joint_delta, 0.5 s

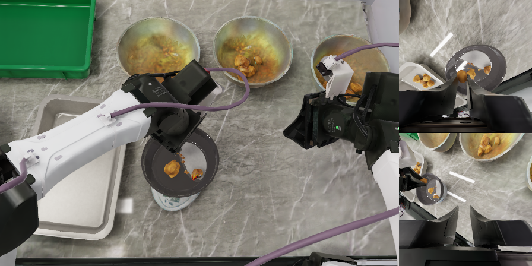R joints -9 71 55 -41 -34 -14, 292 -260 161, 54 49 -69, 39 -87 -32, 30. L joints -49 116 97 -54 -1 -8, 282 -18 95, 21 -21 -95, -65 -76 3, 20. Camera 3 -10 848, 37 -8 -93, -2 -100 8

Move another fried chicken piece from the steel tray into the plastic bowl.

R500500500500500500501 L495519454557503510498
